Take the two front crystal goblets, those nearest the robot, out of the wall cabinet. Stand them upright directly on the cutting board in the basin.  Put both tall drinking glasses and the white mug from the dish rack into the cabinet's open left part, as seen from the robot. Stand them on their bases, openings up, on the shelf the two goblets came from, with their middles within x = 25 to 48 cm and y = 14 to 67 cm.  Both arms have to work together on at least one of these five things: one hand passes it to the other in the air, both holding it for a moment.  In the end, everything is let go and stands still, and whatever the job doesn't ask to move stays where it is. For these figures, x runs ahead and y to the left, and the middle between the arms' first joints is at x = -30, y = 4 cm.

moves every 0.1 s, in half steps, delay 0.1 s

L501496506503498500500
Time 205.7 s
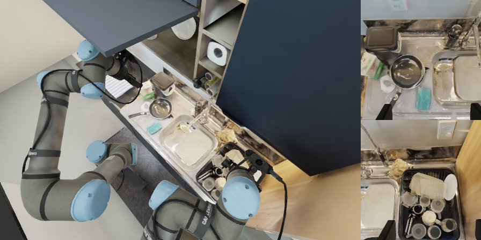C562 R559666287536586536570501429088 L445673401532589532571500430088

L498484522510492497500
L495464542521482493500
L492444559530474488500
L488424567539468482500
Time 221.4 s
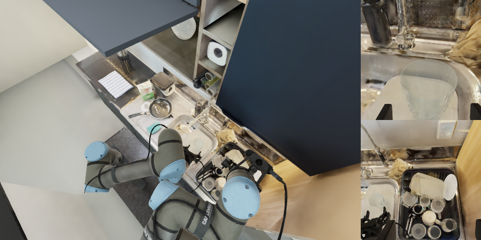C562 R559666287536586536570501429088 L529802356549547573584498445088

L502496501
L508482509
L518460516
L526436528
L531414535499500502500
L533394546
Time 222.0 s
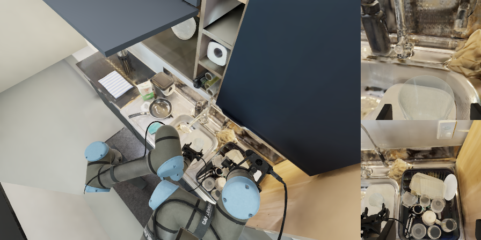C562 R559666287536586536570501429088 L533794359549547573584498445088

L530374552497500500500
L524358557497498500500
L513344561
L500334561
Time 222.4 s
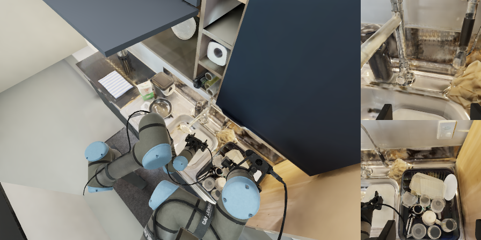C562 R559666287536586536570501429088 L538771369548548573584498446088

L485326562
L470322558
L452324554
L437328547
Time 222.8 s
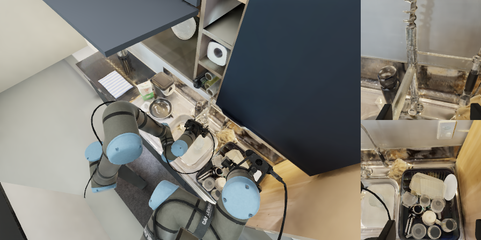C562 R559666287536586536570501429088 L535739380548548573584498446088

L422334538
L412344528
L404356516
L400372508
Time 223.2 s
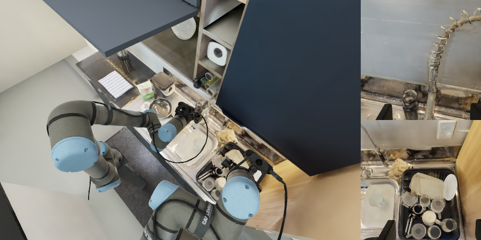C562 R559666287536586536570501429088 L521709386548548573584498446088

L397386498
L398404491
L403418485
L411434481
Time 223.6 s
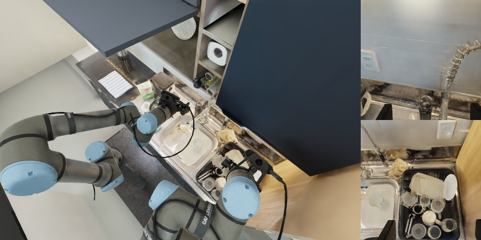C562 R559666287536586536570501429088 L500686386548548573584498446088

L422446480503500500500
L433460478
L446472481
L461482485
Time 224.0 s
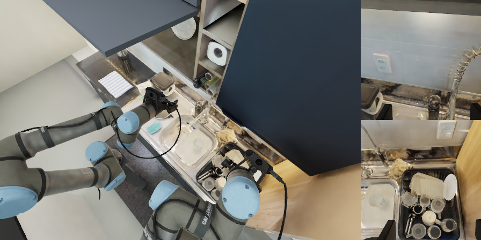C562 R559666287536586536570501429088 L487678382548547574584498446088

L477490490
L491498495
hold
hold
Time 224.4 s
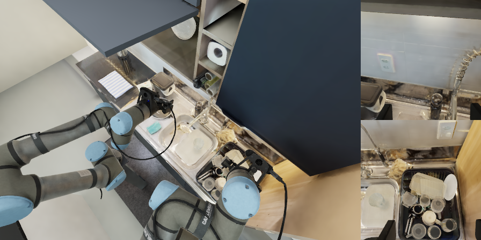C562 R559666287536586536570501429088 L484676381548547574584498446088

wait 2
L498500506
L496492522500498500500
L488480544499496502500
L481468569497492500500
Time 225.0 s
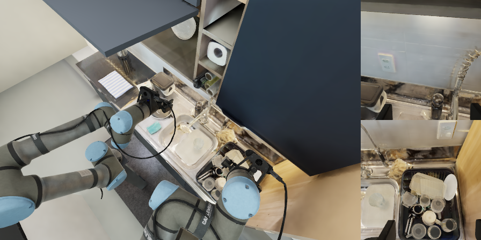C562 R559666287536586536570501429088 L483676383548548574585499447088

L470458591497492500500
L457448606498490499500
L443438615500490500500
L428428621501488498500
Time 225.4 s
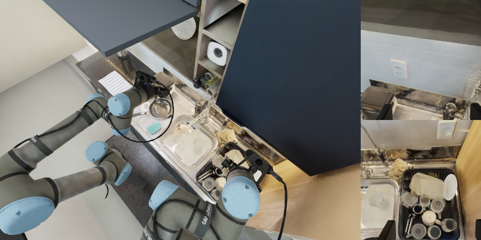C562 R559666287536586536570501429088 L477668400543549576587498451088

L411420623502488497500
L396414619504488495500
L385410611505488497500
L378408597507488498500
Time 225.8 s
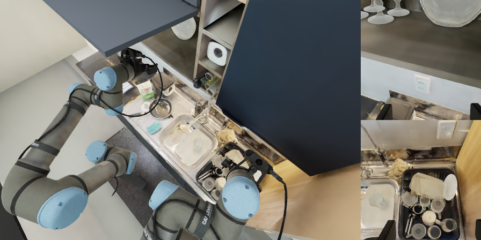C562 R559666287536586536570501429088 L461654422538547580591497458088

L376408583508486499500
L379410567511488499500
L387418554510488500500
L398428539510490500500
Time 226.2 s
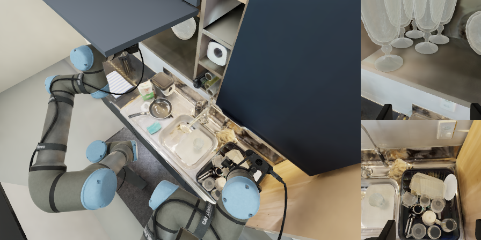C562 R559666287536586536570501429088 L439638437532542585594498465088

L415438527507492501500
L435454518507494501500
L461468510
L485486503
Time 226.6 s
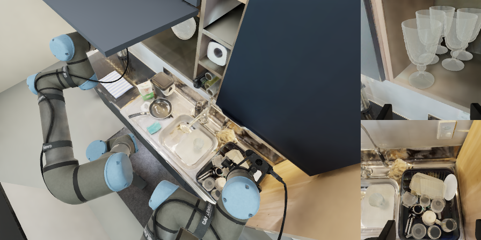C562 R559666287536586536570501429088 L424628442528538588595500470088

L497494500
hold
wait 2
L500496513
L507492549494500501500
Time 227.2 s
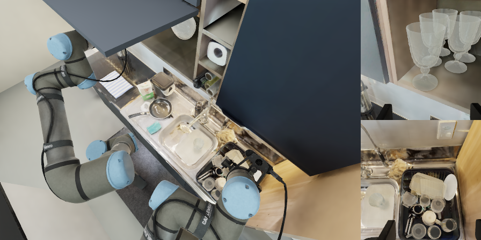C562 R559666287536586536570501429088 L423627442528538588595500470088

L520492594489500501500
L535498627485500503500
L544506626486500505500
L540508592492500504500
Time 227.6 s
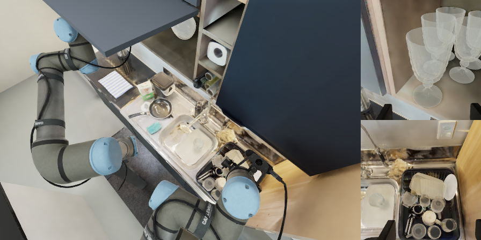C562 R559666287536586536570501429088 L427626459527544586595499470088

L522506543
L507502511
hold
hold
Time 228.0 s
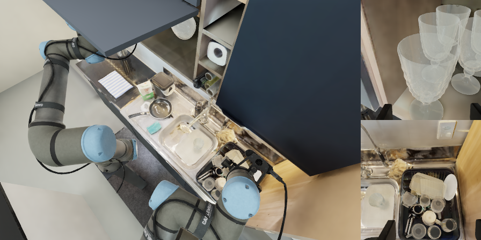C562 R559666287536586536570501429088 L430627468527546584595500470088

hold
L502498507
L505498517
L507498521
L507500521
L507500521
L507500523
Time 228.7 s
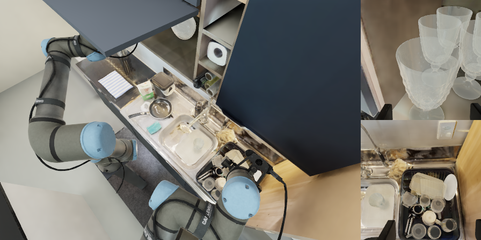C562 R559666287536586536570501429088 L432627471526546585595500470088

L507500526
L509500527
L505500519
L506498518
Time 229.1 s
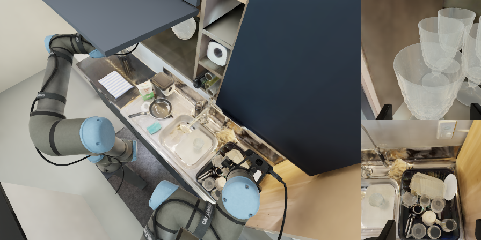C562 R559666287536586536570501429088 L433627475526546585595500470088

L507500521
L507500521
L505500519
L506498518
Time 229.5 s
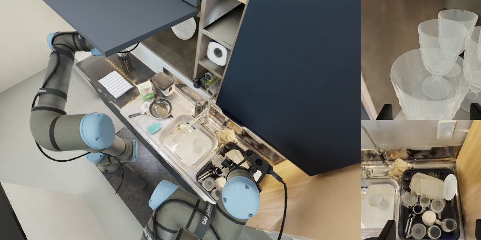C562 R559666287536586536570501429088 L434627479526546585595500470088

L507500521
L505500514
L503500512
L504498511
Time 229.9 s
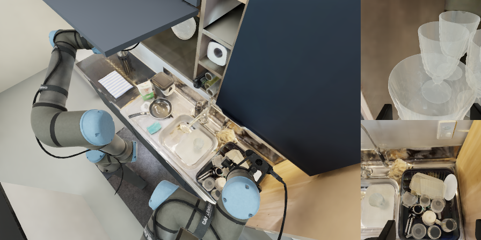C562 R559666287536586536570501429088 L435627482526546585595500470088

L506500512
L504500511
L503500510
L501498506500500500460
